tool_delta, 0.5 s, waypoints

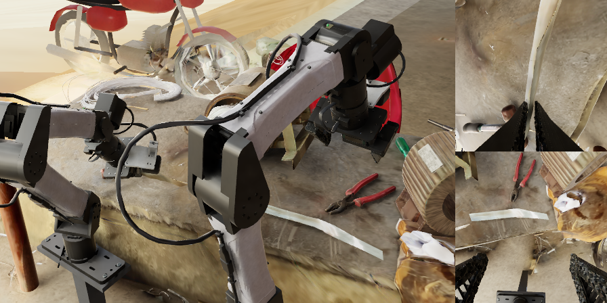R 218 456 744, 24 89 38, 82 2 -57, 94. L -227 693 1013, 30 83 47, -12 52 -84, 11. Camera 757, 0 53 85, 100 0 0

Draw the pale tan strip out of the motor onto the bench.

R500500500500500500501 L506476508511518523489
